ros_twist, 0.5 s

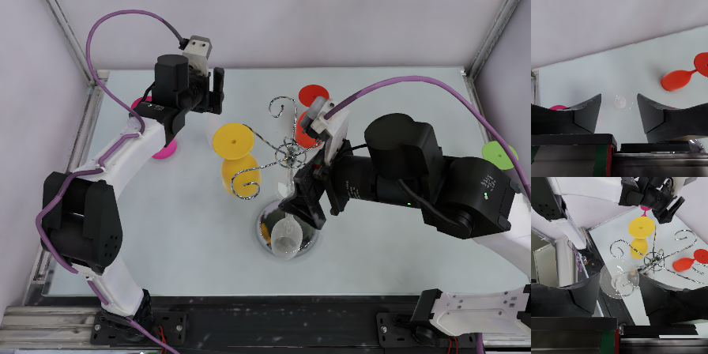R 138 -22 385, 38 83 -41, 88 -47 -12, 71. L 491 171 210, 87 -23 -44, -27 -96 -1, 70. Camera -178 5 941, 51 3 -86, 1 -100 -3

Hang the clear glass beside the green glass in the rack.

right_twist: {linear: {x: -0.009, y: -0.034, z: 0.001}, angular: {x: 0.01, y: -0.02, z: 0.07}}
right_gripper: {position: 0.030}
left_twist: {linear: {x: 0.000, y: 0.000, z: 0.000}, angular: {x: 0.00, y: 0.00, z: 0.00}}
left_gripper: {position: 0.070}
